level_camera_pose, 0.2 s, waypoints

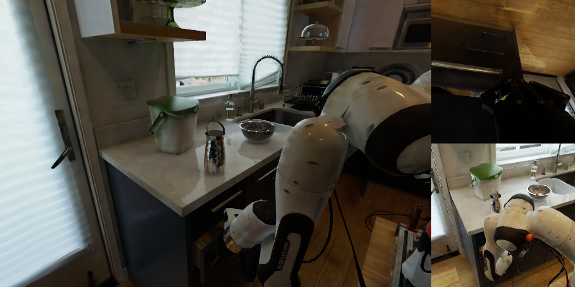R 2 646 550, -38 86 35, -57 8 -82, 0. Camera 419, 0 37 93, 100 -1 0
R500662387462586535443508418000

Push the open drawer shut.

R491662396458582539444510418000
